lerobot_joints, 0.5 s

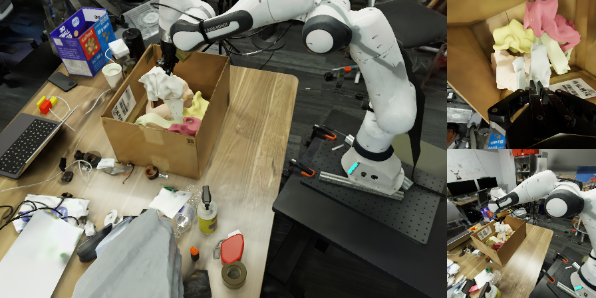R joints 18 36 -4 -79 1 125 13, 750 186 302, 19 3 -98, -1 100 3, 9. Camera -11 924 1141, 35 -51 -78, -82 -57 0
{"j1.pos": 17.5, "j2.pos": 35.8, "j3.pos": -4.4, "j4.pos": -78.7, "j5.pos": 0.6, "j6.pos": 125.3, "j7.pos": 12.8, "grip.pos": 10}

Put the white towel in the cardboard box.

{"j1.pos": 16.4, "j2.pos": 38.9, "j3.pos": -3.3, "j4.pos": -82.8, "j5.pos": 2.6, "j6.pos": 132.9, "j7.pos": 12.0, "grip.pos": 0}
